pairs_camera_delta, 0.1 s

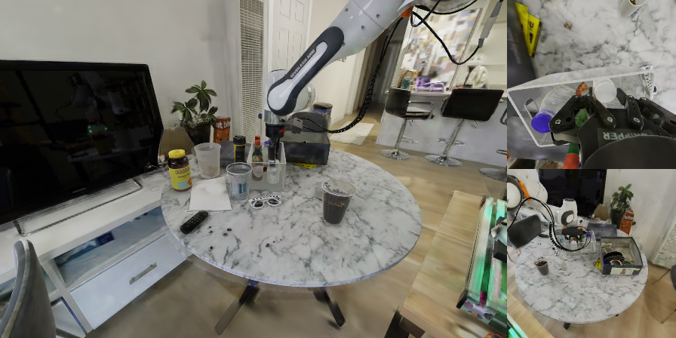R 85 -28 830, 1 90 44, -25 43 -87, 58. Camera 442, 0 -89 -45

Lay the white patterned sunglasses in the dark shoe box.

position x=+1 y=-24 z=-16 rotation rx=+0.1 ry=-0.5 rz=-0.1 grip=-1
